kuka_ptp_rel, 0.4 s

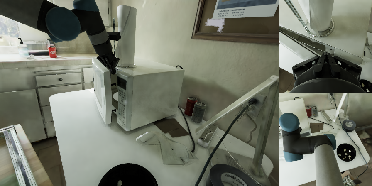R joints -189 -94 115 -137 -77 -26, 555 102 309, 44 16 -88, 34 -94 0, 1. Camera 251 -500 471, 58 72 -38, 80 -60 7

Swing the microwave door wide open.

PTP_REL {A1 1.78, A2 -8.19, A3 5.45, A4 4.70, A5 -1.56, A6 1.03}
GRIP(0.1)
